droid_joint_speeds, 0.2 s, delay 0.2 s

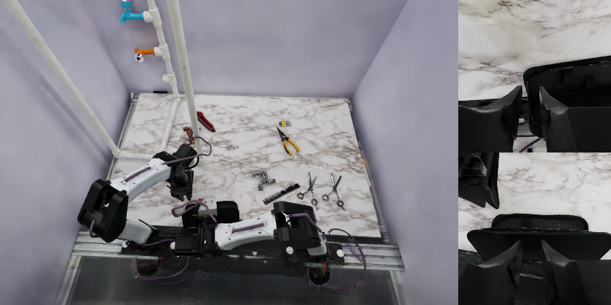R joints 94 113 78 -43 64 79, 105 93 95, 88 15 -45, 16 -99 -2, 26. L joints -28 81 48 -51 2 -29, 179 187 60, 8 -7 -99, 2 -100 7, 25. Camera -182 -9 999, 52 3 -85, 4 -100 -1

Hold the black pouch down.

[-0.04, 0.09, -0.09, 0.23, -0.01, -0.07, 0.70, -0.33, 0.35, 0.37, -0.05, -0.08, 0.08, 0.71]
